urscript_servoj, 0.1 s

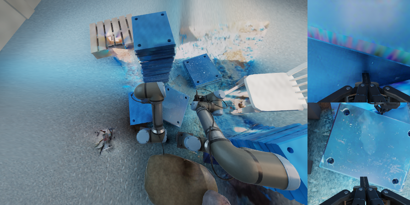R joints -90 -88 -132 -52 111 -93, 377 -251 386, -2 37 -93, 100 4 0, 1. L joints -81 -141 -120 -7 90 100, 511 159 80, 1 -1 -100, -100 1 -1, 0. Camera 75 74 1317, 29 9 -95, 12 -99 -6
servoj([-1.5763, -1.5334, -2.3021, -0.9133, 1.9290, -1.6301]) # right
rq_move(253) # right
servoj([-1.4092, -2.4643, -2.0978, -0.1214, 1.5772, 1.7383]) # left
rq_move(255) # left

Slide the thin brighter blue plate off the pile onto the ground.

rq_move(255) # right
servoj([-1.3981, -2.4564, -2.1213, -0.1076, 1.5869, 1.7457]) # left
rq_move(254) # left
